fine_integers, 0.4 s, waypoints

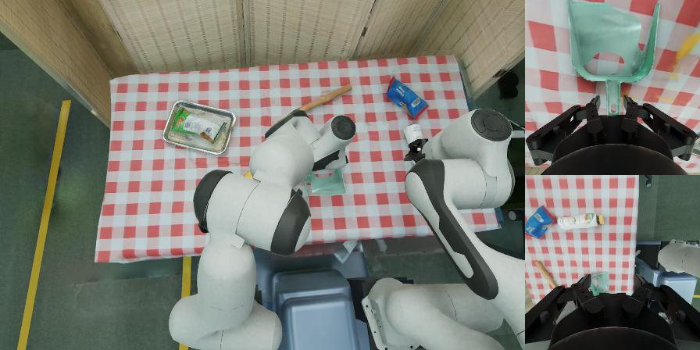R 335 -255 305, 1 0 -100, -100 1 -1, 85. L 514 -69 38, 16 3 -99, -16 99 0, 48. Camera 102 161 1175, 29 -2 -96, -7 -100 0
33450,-25546,30495,-22020,22223,-105,8492,51440,-6900,3840,-2414,29675,188,4763

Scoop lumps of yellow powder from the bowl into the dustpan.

33447,-25547,30492,-22020,22224,-103,8490,50784,-5247,8776,-2714,29854,171,4784
